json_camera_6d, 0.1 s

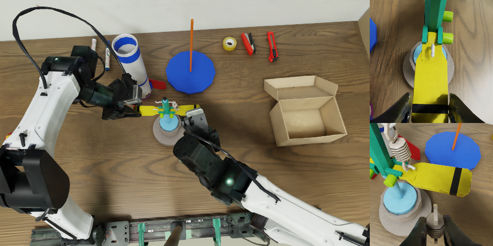R 22 11 678, -20 -55 81, 95 -30 4, 14. L -138 -40 706, 71 27 65, 0 92 -39, 29. Camera 835, 0 -34 -94
{"right": {"position": [0.022, 0.011, 0.678], "rotation": [-0.223, -0.781, -0.583, 0.954, -0.299, 0.036], "gripper": 0.014}, "left": {"position": [-0.138, -0.040, 0.706], "rotation": [0.706, -0.280, -0.650, 0.004, 0.920, -0.392], "gripper": 0.029}}

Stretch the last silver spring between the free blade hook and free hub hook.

{"right": {"position": [0.006, -0.003, 0.650], "rotation": [-0.099, -0.718, -0.688, 0.985, -0.170, 0.035], "gripper": 0.000}, "left": {"position": [-0.138, -0.040, 0.706], "rotation": [0.706, -0.280, -0.650, 0.003, 0.920, -0.392], "gripper": 0.019}}
